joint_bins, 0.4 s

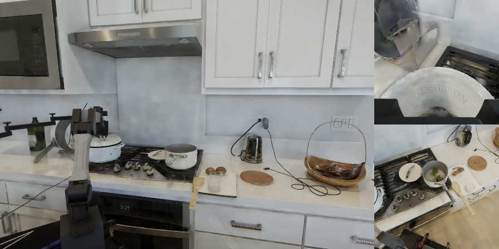R joints 72 121 110 -19 0 0, 188 569 189, 28 83 -49, 95 -32 -1, 35. Camera -25 -814 497, 54 83 -17, 84 -54 1

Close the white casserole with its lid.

128 129 130 126 128 128 0
